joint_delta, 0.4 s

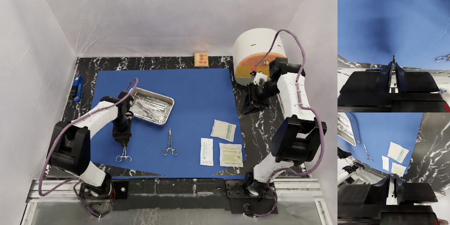R joints -11 94 86 -77 -27 -8, 283 -287 171, 15 42 -89, 1 -91 -42, 13. L joints -18 89 55 -59 1 -19, 195 228 46, -5 1 -100, 2 -100 -1, 7. Camera -174 15 944, 50 2 -86, 0 -100 -2

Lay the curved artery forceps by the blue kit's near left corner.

R500500500500500500499 L496533477575495501493
